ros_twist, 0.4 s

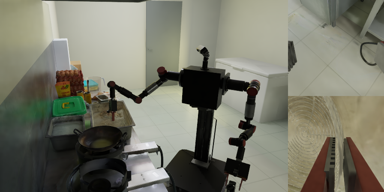R 516 -586 102, 29 21 -93, -59 -73 -35, 6. L 553 391 -92, 75 1 -66, 2 -100 0, 70. Base. Head -56 41. Camera 1764 487 901, -80 -49 -34, -53 85 0

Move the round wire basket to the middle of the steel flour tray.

right_twist: {linear: {x: -0.001, y: 0.003, z: 0.021}, angular: {x: 0.01, y: 0.00, z: 0.00}}
right_gripper: {position: 0.000}
left_twist: {linear: {x: 0.000, y: 0.000, z: 0.000}, angular: {x: 0.00, y: 0.00, z: 0.00}}
left_gripper: {position: 0.070}
cmd_vel: {linear: {x: 0.000, y: 0.000}, angular: {z: 0.000}}
head: {pan: 0.00, tilt: 0.00}
